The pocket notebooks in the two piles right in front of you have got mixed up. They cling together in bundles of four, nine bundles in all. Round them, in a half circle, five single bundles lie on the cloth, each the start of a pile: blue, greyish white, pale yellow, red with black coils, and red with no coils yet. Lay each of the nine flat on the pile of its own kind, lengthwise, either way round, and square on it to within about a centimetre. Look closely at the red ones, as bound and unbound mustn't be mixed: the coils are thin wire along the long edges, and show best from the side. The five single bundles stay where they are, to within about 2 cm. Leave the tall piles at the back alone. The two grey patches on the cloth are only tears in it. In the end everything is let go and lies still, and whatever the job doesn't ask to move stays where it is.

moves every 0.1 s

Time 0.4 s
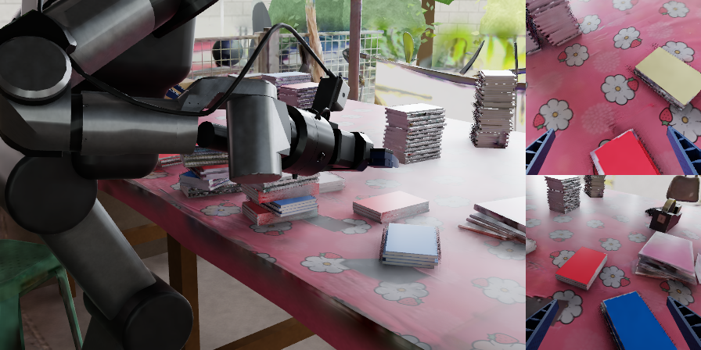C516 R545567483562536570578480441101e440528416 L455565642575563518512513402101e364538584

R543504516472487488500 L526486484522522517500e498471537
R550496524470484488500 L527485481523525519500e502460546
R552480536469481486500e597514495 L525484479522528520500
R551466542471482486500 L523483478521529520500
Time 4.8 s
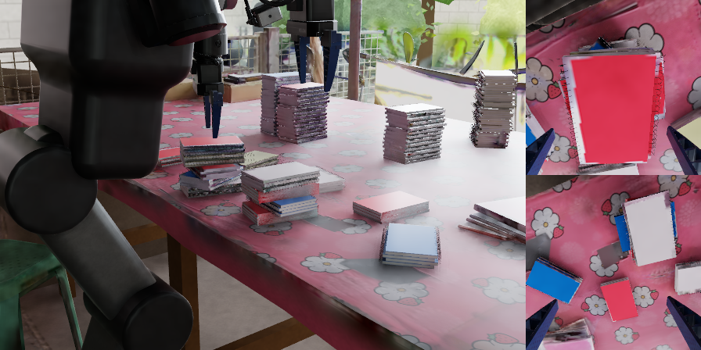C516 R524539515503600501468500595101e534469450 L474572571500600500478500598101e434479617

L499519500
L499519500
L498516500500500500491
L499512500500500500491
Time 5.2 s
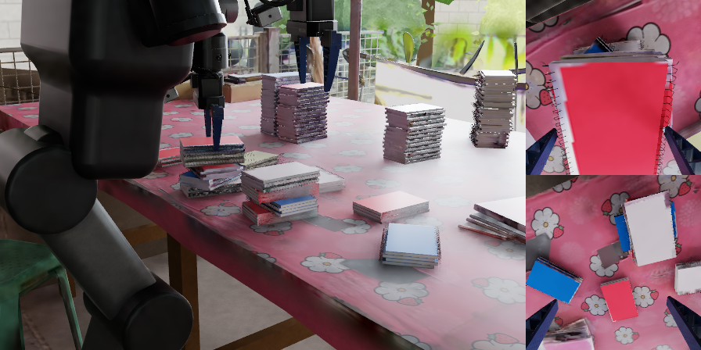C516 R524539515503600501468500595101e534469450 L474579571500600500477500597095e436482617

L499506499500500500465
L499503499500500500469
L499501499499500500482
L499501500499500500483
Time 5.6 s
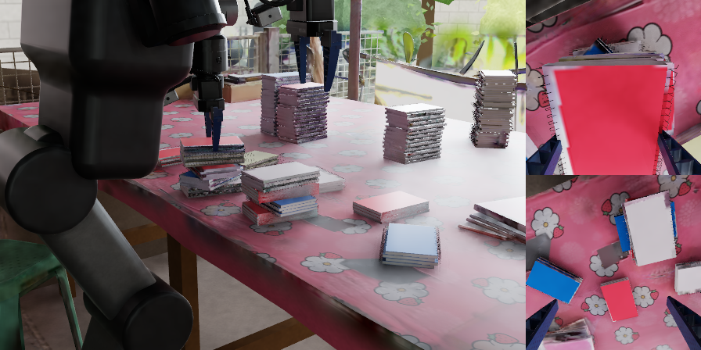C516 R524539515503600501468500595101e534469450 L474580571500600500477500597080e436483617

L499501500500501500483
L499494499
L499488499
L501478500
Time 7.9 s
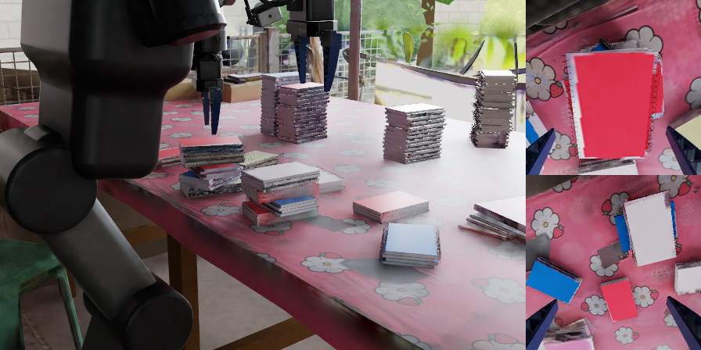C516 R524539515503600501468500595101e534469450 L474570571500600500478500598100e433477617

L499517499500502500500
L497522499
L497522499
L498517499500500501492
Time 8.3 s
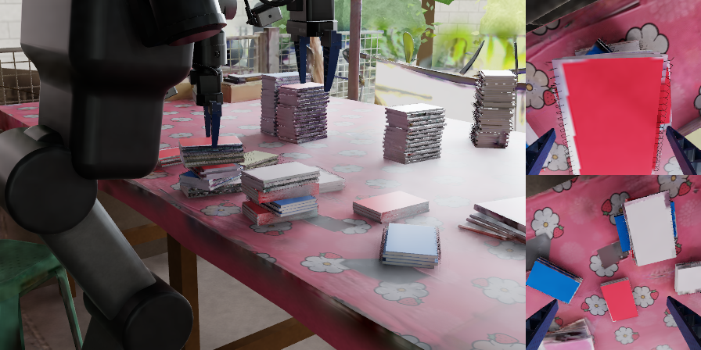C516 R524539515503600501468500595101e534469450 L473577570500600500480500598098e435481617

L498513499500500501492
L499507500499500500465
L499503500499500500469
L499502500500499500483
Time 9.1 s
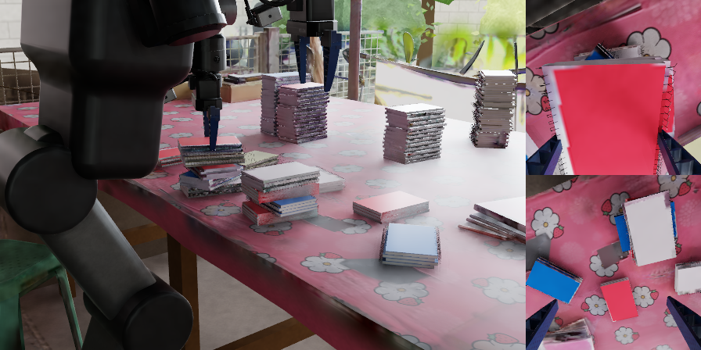C516 R524539515503600501468500595101e534469450 L473578570499600500479500598080e436482617

L501479500
L502473500
L502479500
L502487501
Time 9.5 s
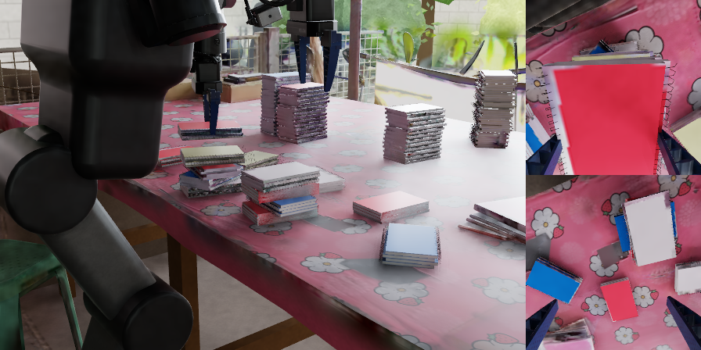C516 R524539515503600501468500595101e534469450 L473570570499600500479500598080e434477617

L500494500
L501497500
hold
hold
L497501508500499500490
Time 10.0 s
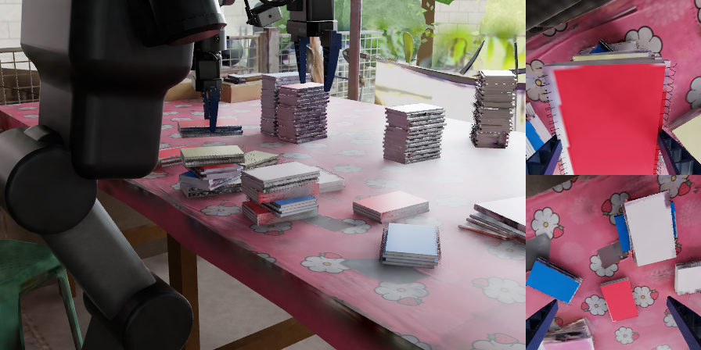C516 R524539515503600501468500595101e534469450 L473569571500600500479500598080e432477617

L493502516500497500490
L484507534500493500490
Re495489500 L478510547500491500490
Re494486499 L473513555500489501490
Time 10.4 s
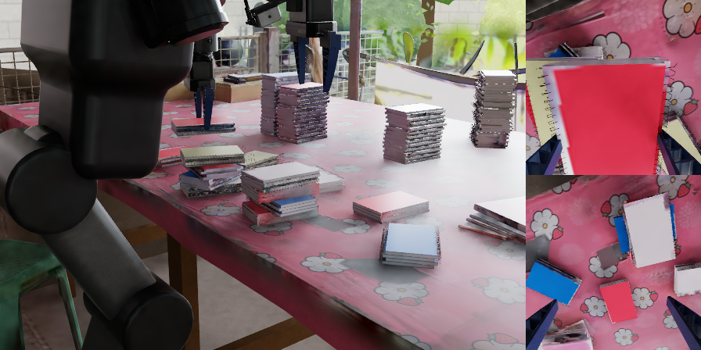C516 R524539515503600501468500595101e534468450 L467572586500600500471500596080e417477621

R502499500 L473514557499489501490
L472515560500488501490
L472515559500487500490
L472517558500488500490
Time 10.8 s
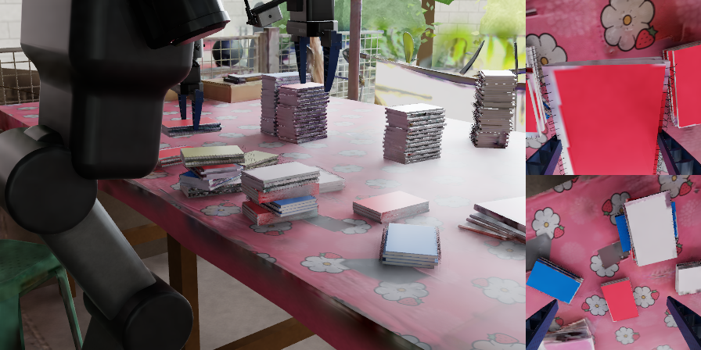C516 R524539515503600501468500595101e533466450 L457577611501600500457500590080e398477621

Re495490500 L471518558500488501490
R496507504500499500500e497492504 L472521555499488501490e481509498
R495513506500498499500 L474523553500489501490e487512500
R486530512501494498500 L479526540500491501490
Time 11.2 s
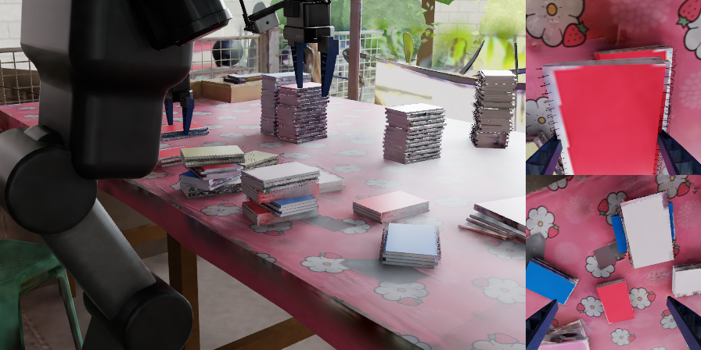C516 R523543518505600503466499594101e533465453 L447586633500600500444500583080e391480620

R480544517501491497500 L485527528499493500490
R474553517500489497500 L492525512499497500490
R474555518500489497500 L495521503
R476552515499490498500 L498515499
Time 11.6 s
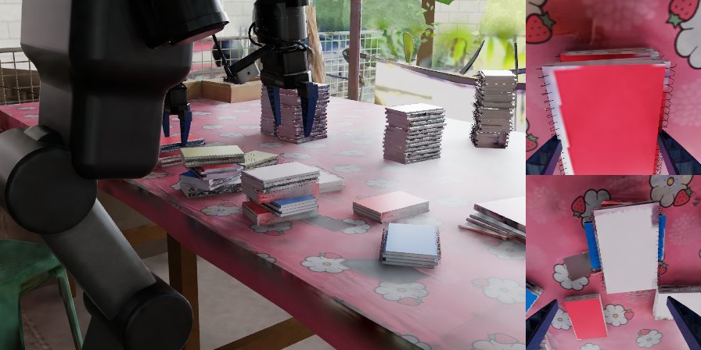C516 R514563527511599507453499589101e537472468 L444594638501600500441501581080e393484621

R478548512499491498500 L498511500
R486535506499494499500 L498506500500500501522
R491523500499497500500 L498503500500500501522
R498511499 L498501501500500500515
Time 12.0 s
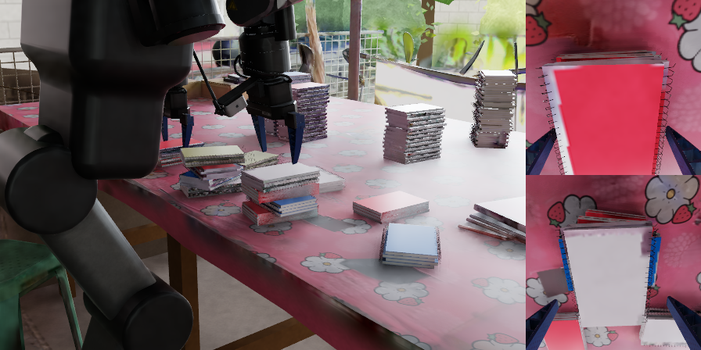C516 R509575531512599508448499585101e538479478 L444596638500600500441500581099e393485622

R499505497
R501502498 L498501500
R501502498 L498501500
R501502498
R501501497
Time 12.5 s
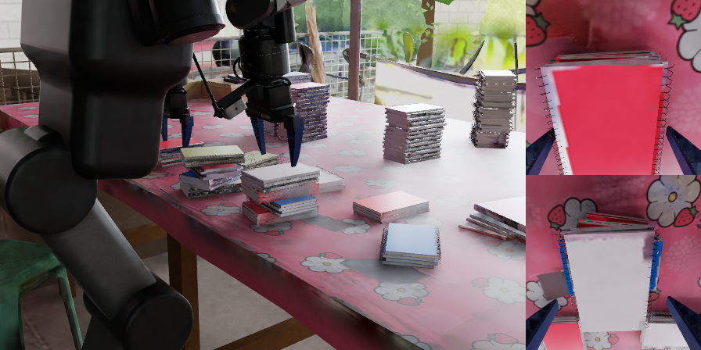C516 R509576530512599508448500585101e538479479 L444596638500600500441500581100e393485622

R501500499
hold
hold
hold
R501507500 L500488500
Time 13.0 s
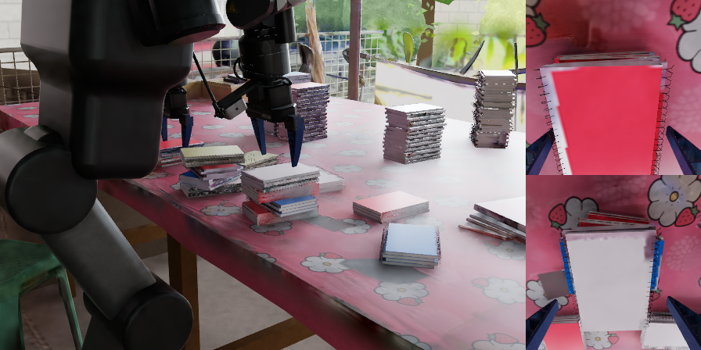C516 R509577530512599508447500585101e538479479 L443596638500600500441500581100e393484621

R502515501 L501477500
R501519500 L510454499
R501519500 L516437498
R501516500499500501491 L521435500
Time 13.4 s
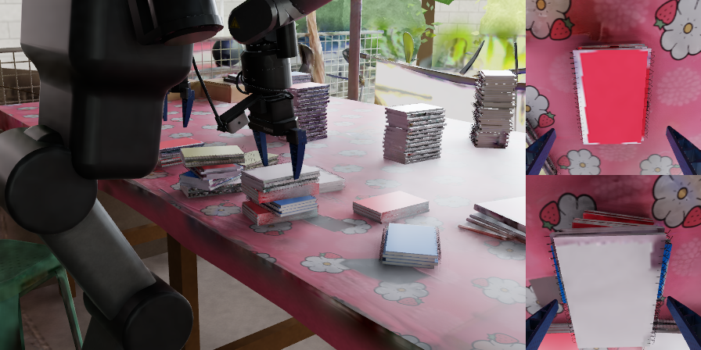C516 R510583531512599508447500585099e538483480 L446577637499600499440500580100e389478619

R500512500499500501491e502515499 L521441499
R500506500500500500465e502512498 L517460498
R499503499500500500469 L513477500
R500494500500500500483 L506491500
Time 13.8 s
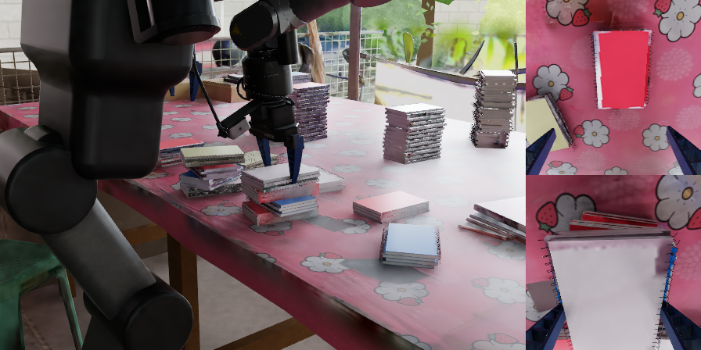C516 R510585531511599507447500585080e539486480 L451563637500600499441500581100e389475618

R499487500500500500483 L504496500
R501478501501500500483 L502498499
R501473501 L502498500
R502478502 L502498500
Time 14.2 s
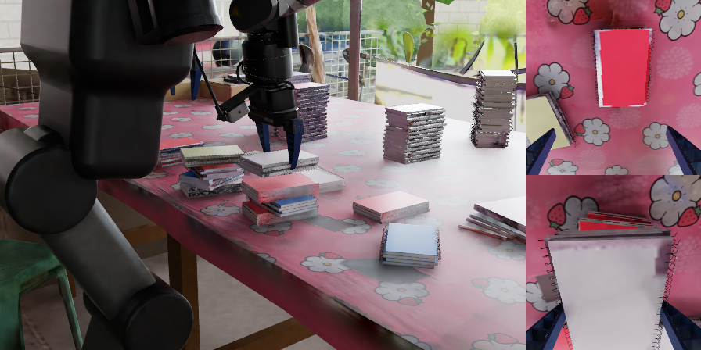C516 R510577530511599507447500585080e539481478 L451563637500600500441500581100e389475618

R501486502 L502498500
R501494501 L502499500
R501497500
hold
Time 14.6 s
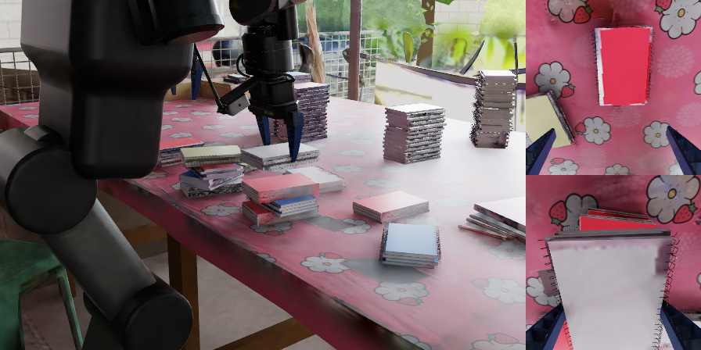C516 R510575531511599508447499585080e538480477 L451562637500600500441500581100e389475618

hold
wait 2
R503500508500494499490
R506500516500488499490
R513500532500476500490
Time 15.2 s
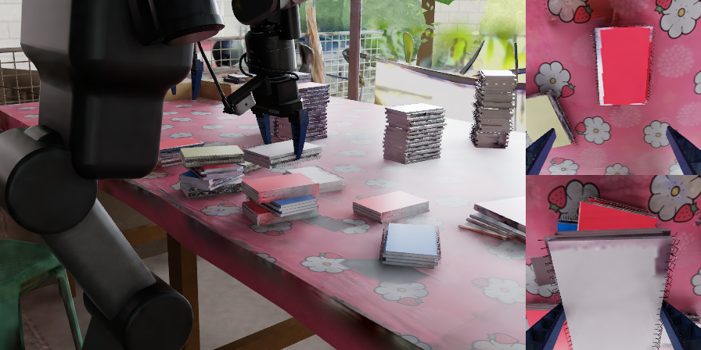C516 R512575535510599509434500575080e538480479 L451562637500600500441500581100e390475618

R518501545500465500490
R522502551501464500490 L503501491500501501500
R513502532500478501490 L503501491
R513504531500479500490 L504502488500503500500
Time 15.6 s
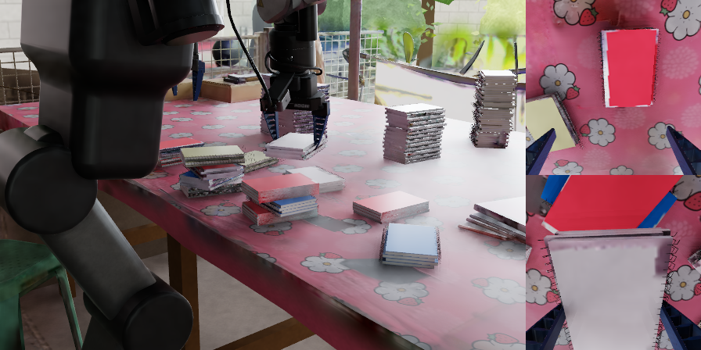C516 R519575552505599512407501537080e537482485 L452563634499600499442500581100e390475619

R509504524500481500490 L502502492
R512506532501479501490e497519516 L509504474500505500500
R508507524500481501490e497518514 L508504478501504500500
R513509534500477501490 L511505467500507499500
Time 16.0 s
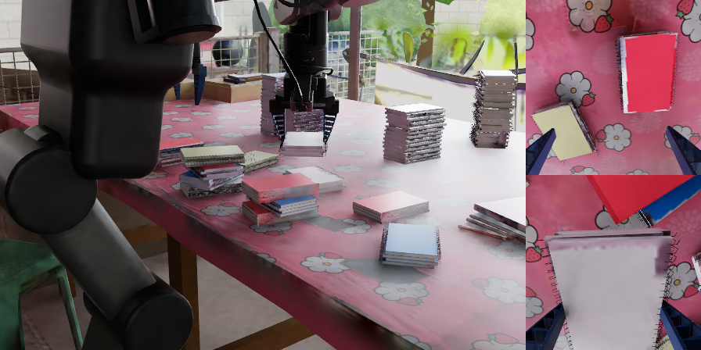C516 R524577563501599514400500505080e535488492 L455564625499600500445500584100e393475619

R517517544499464500490 L516508452500509500500
R522524553501461500490 L521510439500512500500
R516534541500470501490e471539544 L521511440500512500500
R511542530500479501490e468540540 L520511440500512500500
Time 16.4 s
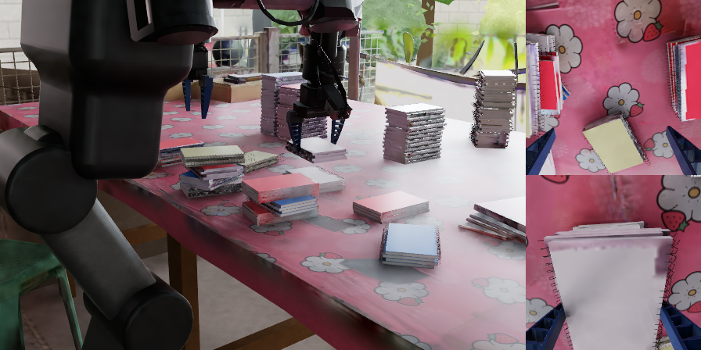C516 R531586580496599513409501459080e528499506 L463568602499600500457500590100e405478622

R502536513499492502490 L520511439500512500500
R499525502 L519512439500512500500
R500515500 L517512445500511500500
R499511499 L515513450500510500500
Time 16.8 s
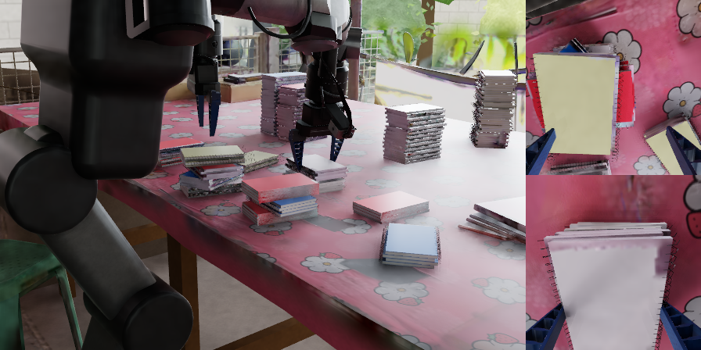C516 R531595581493599512411500455080e522506512 L471573578500600500471500596100e425483621

R500506500500500500522 L510511466500507500500
R500503500500500500522 L505509480500505500500
R500502500500500500516 L501506493
L500502499
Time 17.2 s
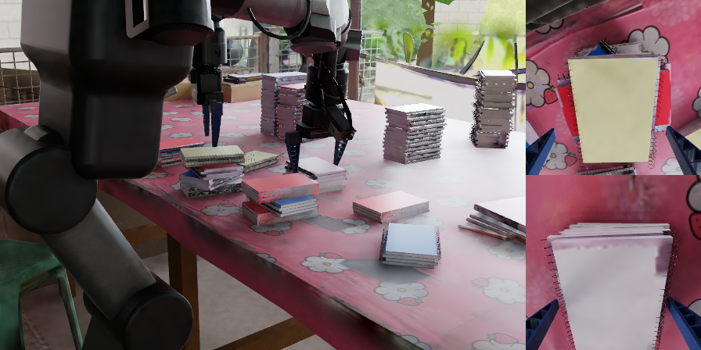C516 R531596582494599512411500455100e522507512 L473576570500600500477500597100e434486618

hold
hold
hold
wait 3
R501489497500501499500 L500508501
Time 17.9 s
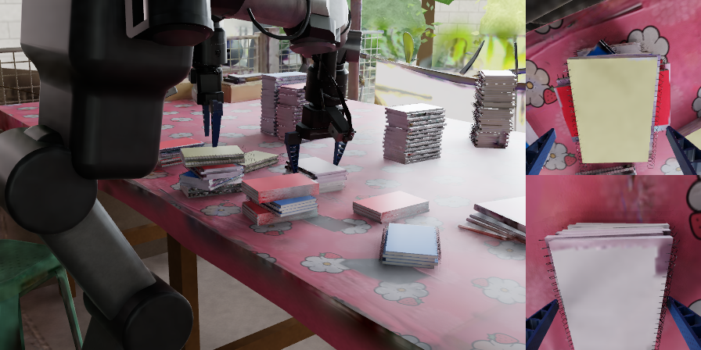C516 R531596581493599512410499456101e523506510 L474576570500600500477500597100e435487618

R503478495500502499500 L500516502
R517468476499509499500 L499520500
R527464458498516499500 L499520499
R535467447497519499500 L499515499499500501492e504502498
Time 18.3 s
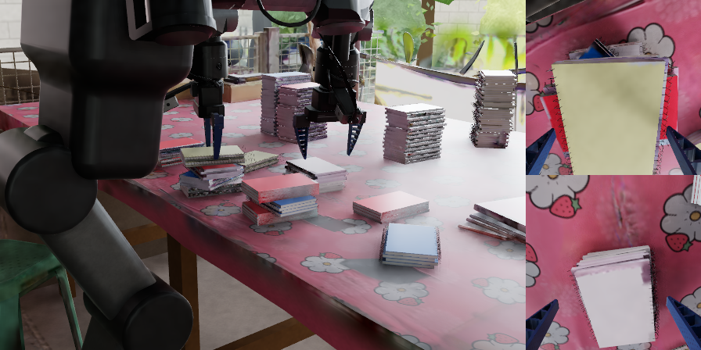C516 R538584569496599511404499472101e532497498 L474584571500600500477500597098e436490618

R534470445497520499500 L498511499499500501492e504499498
R534473443497520499500 L500505501500500500465
R534474443497520499500 L500502500500500500469
R535476442497521500500 L501494499500500500483
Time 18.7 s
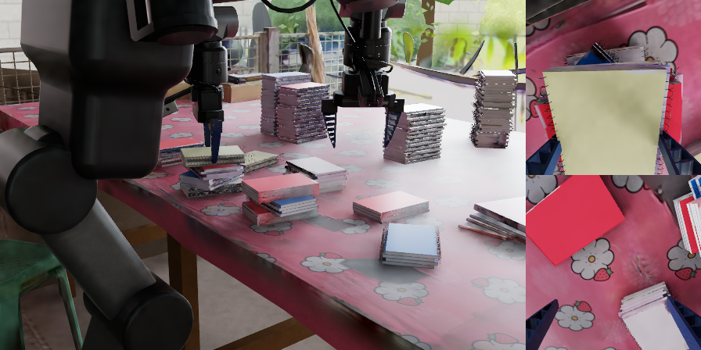C516 R552573546500600507400500503101e539488478 L473585571499600500476500597080e436489618

R534476442497521500500 L501487499500500500483
R534478442497522500500 L502478500500500499483
R534479443497522500500 L501473500
R532482446497520501500 L502478500e497480498
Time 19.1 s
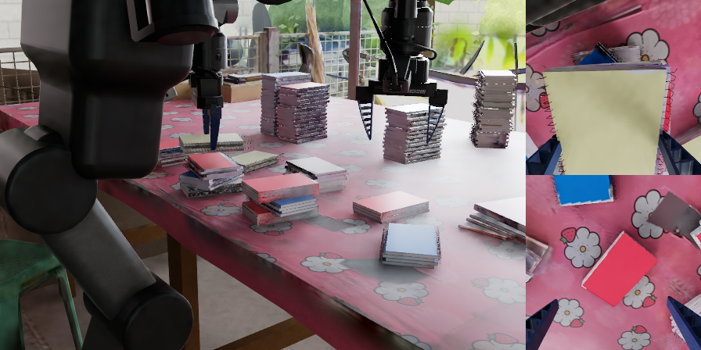C516 R566565522501600502406500534101e540482462 L473577571499600500476500597080e435485618

R530485450498519501500 L503486500e499484497
R521492465498514500500 L501494500
R512498478499508501500 L500498499
R504500491500503501500
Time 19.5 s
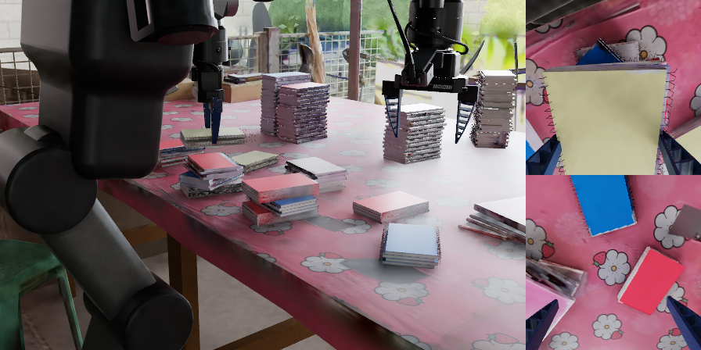C516 R574562510500600500413500549101e538480455 L474575571499600500476500597080e434481618

R502500495
hold
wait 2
L504499510500497500490
L508499520500493500490
